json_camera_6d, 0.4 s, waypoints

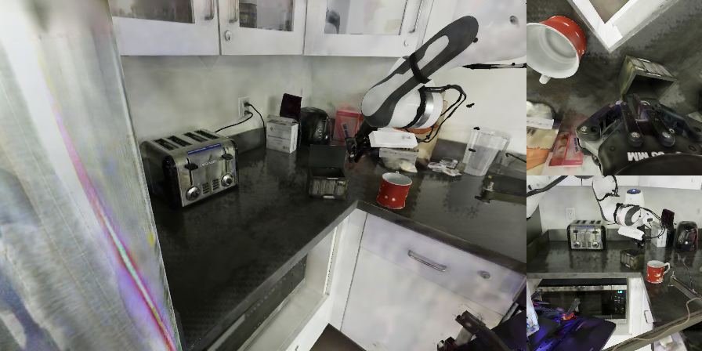R 308 -57 865, -17 64 75, -98 -1 -21, 17. Camera 478, 1 -90 -45
{"arm": {"position": [0.308, -0.057, 0.865], "rotation": [0.130, 0.769, -0.626, -0.978, -0.006, -0.211], "gripper": 0.017}}

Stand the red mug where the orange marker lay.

{"arm": {"position": [0.378, -0.034, 0.832], "rotation": [0.511, 0.486, -0.709, -0.857, 0.219, -0.467], "gripper": 0.031}}
